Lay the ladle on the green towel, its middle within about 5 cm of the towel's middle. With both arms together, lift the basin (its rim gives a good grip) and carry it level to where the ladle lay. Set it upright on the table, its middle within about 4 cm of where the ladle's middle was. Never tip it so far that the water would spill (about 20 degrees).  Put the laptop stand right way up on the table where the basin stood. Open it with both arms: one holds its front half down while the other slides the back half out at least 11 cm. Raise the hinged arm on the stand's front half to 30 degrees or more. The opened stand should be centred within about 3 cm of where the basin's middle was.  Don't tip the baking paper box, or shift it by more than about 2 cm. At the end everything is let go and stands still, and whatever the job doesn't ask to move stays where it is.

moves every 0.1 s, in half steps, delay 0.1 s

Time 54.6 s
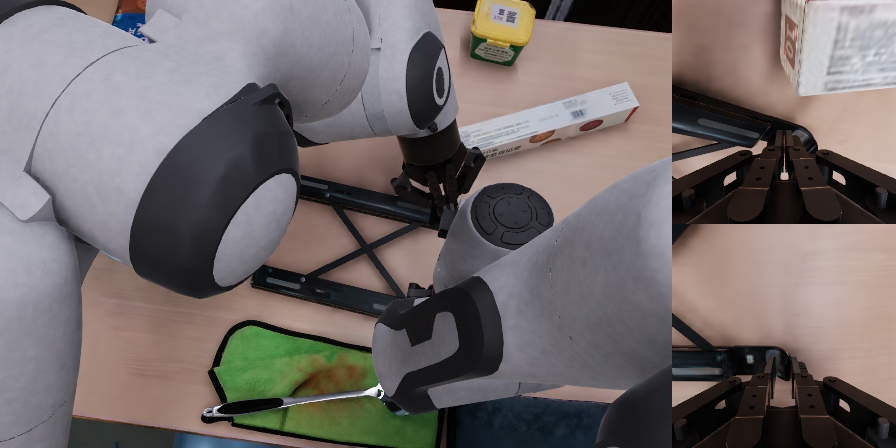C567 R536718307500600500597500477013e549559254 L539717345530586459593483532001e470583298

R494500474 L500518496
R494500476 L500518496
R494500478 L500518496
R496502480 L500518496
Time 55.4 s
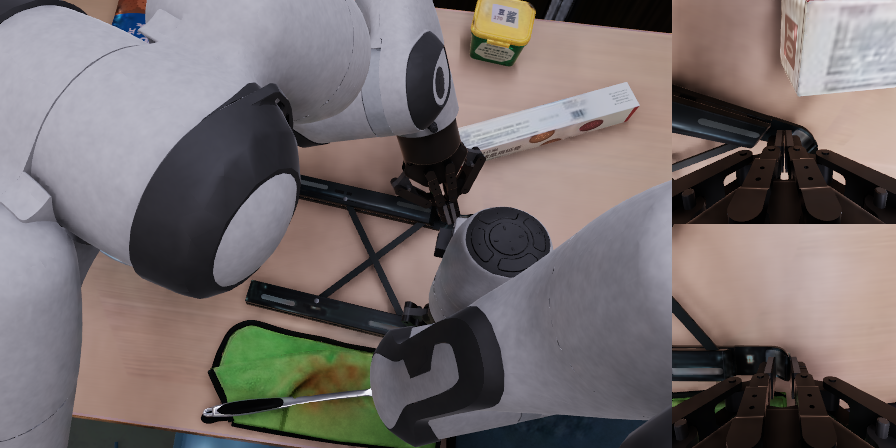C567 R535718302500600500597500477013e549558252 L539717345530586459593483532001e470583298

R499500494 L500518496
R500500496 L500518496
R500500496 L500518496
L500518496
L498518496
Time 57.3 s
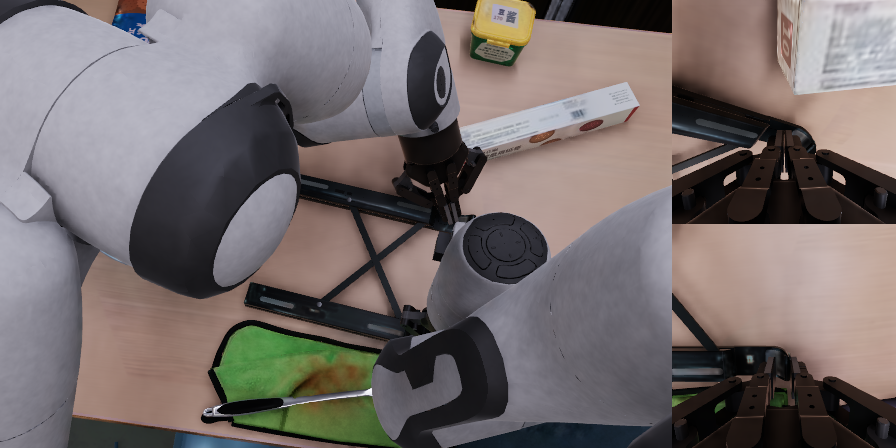C567 R534718301500600500597500476013e549558252 L540717346530586460594481530013e469583298

R504504502 L443440509516554497500
R504504502 L419446509520572496513
R504504502 L405452511524584494507
R504504500 L396458509526592494513
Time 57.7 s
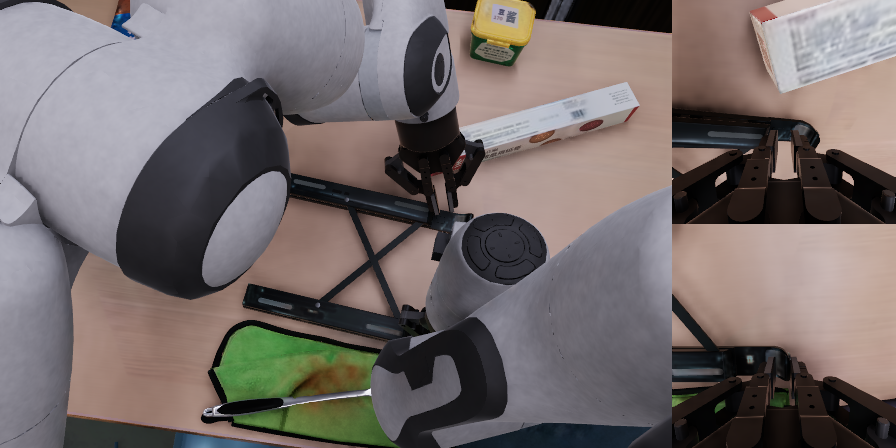C567 R533717302500600501597501477013e549558252 L535713348522589460597475497019e468581297

R512506495 L387462512528596496507
R512506495 L380462509530596495514
R508504497 L384460502528596496507
R502504498 L387460498530596493514
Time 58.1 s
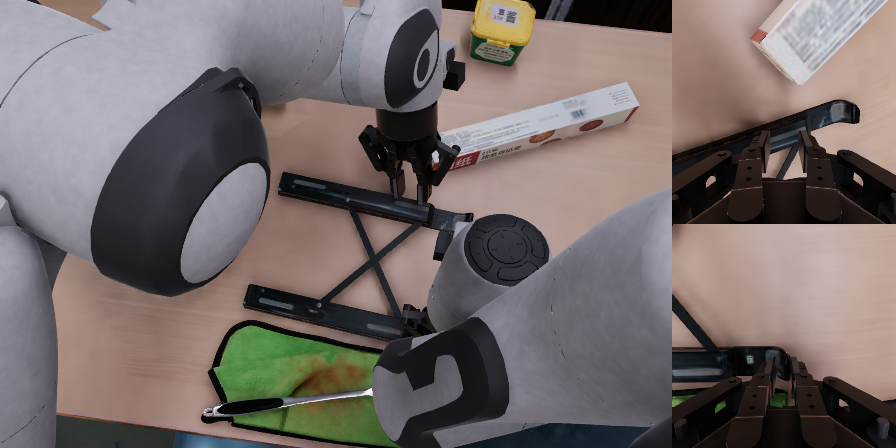C567 R535718302500600501597500476013e549558252 L522712352509593465581473448033e465578296

R502504498 L391460498532596493507
R502504498 L393462497532596493514
R502504498 L393462495532596493507
L393462493531596491513
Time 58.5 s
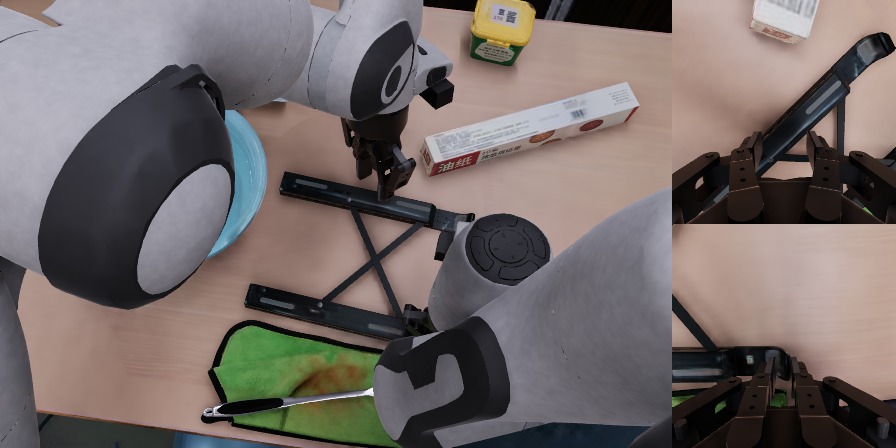C567 R535718302500600501597500475013e549558252 L510711355500597478544480412047e460573292

L395462493531596491507
L399466491530590493508
L405468488528584496500
L422478485522564498500
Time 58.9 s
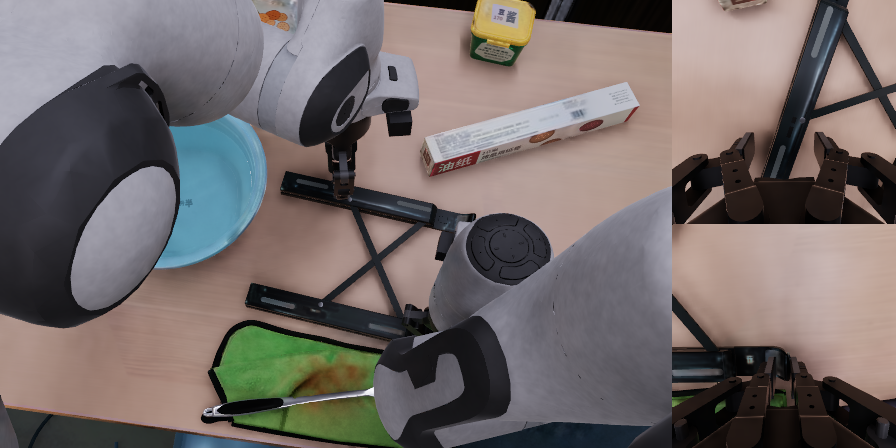C567 R535718302500600501597500475013e549558252 L498710358500600492497492400055e455569288

L438486483518548498500
L456490482512530501500
L470490483508518501500
L476486484506510503500
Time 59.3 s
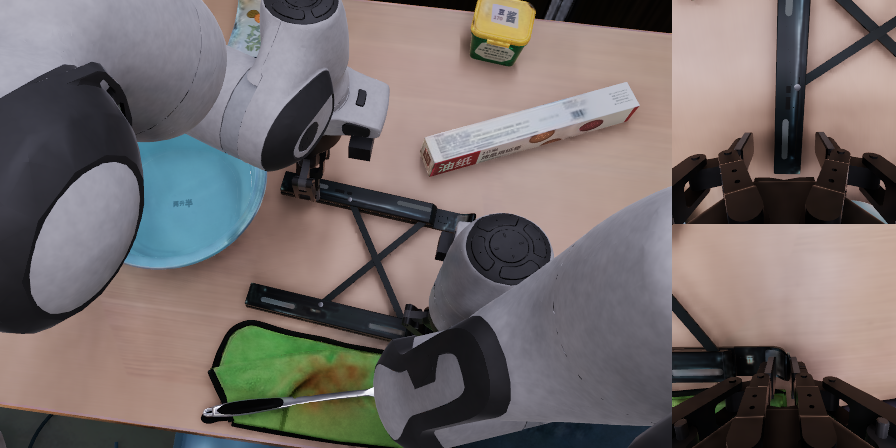C567 R535718302500600501597500475013e549558252 L493711357501600498479498402055e452567287

L481482486504506504500
L481480488504504504500
L479480488504502504500
L479480488504502504500
L479480488504502504500
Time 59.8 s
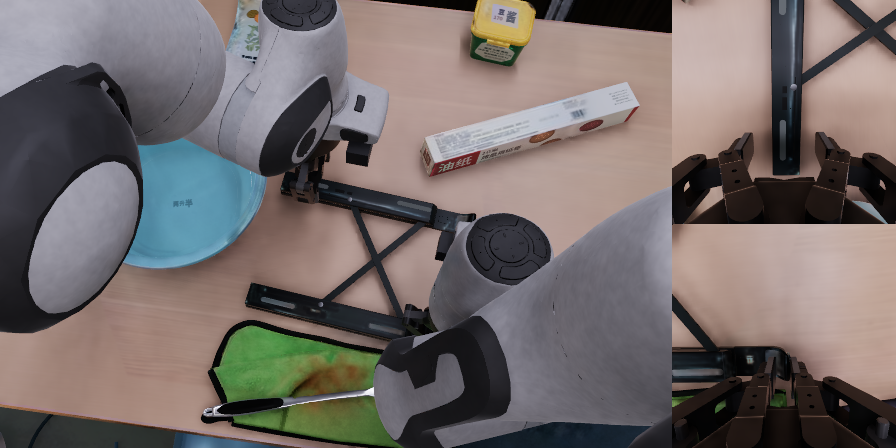C567 R535718302500600501597500475013e549558252 L493712357501600498477499403055e452566286

L481480488
L485482489
L491486493
L498494496
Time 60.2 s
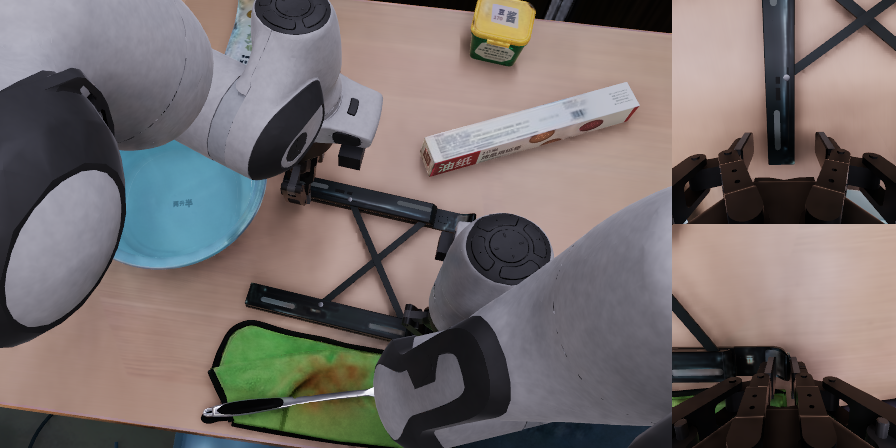C567 R535718302500600501597500475013e549558252 L490709356500600500476500403055e451565284

hold
L504504502
L504506504
L502506504
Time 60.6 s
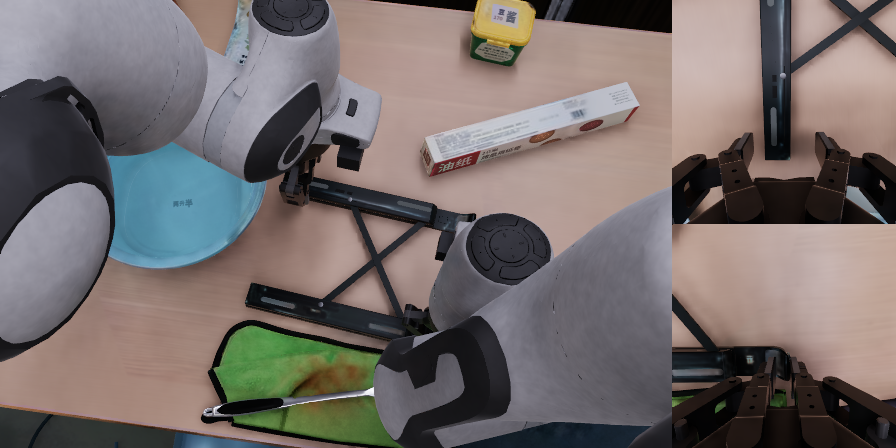C567 R535718302500600501597500475013e549558252 L490708355500600500477500403055e450564283

L502506504
L502506504
L502506504
L502506504
L502506504
L505510506
L507514507
L511520511
L515526513
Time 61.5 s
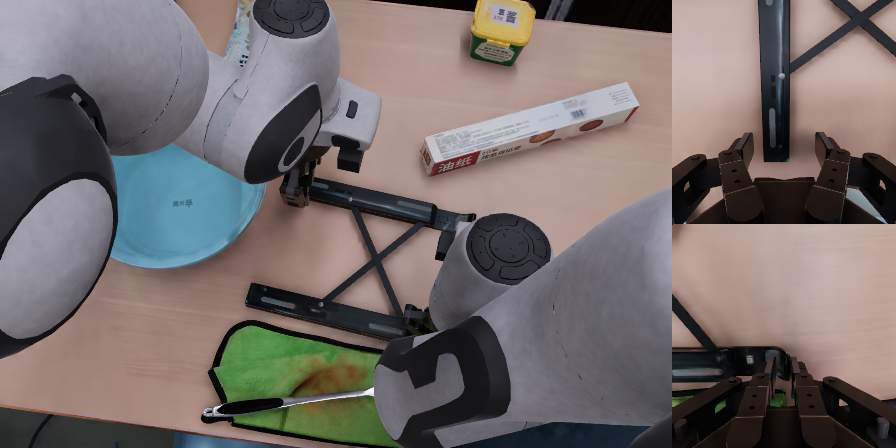C567 R535718302500600501597500475013e549558252 L490710355500600500477500403055e451565284

L515532515
L515534513
L513532511
L511528509
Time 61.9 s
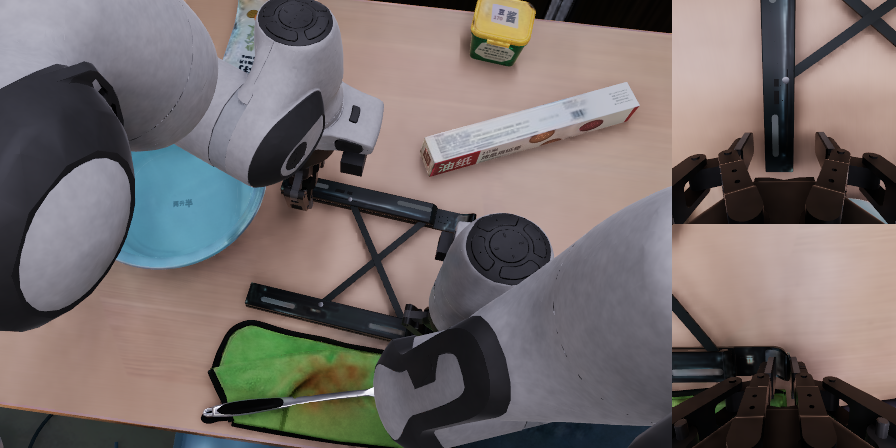C567 R535718302500600501597500475013e549558252 L491714356500600500477500403055e452567288

L507520509
L505514510
L505508510
L503502510
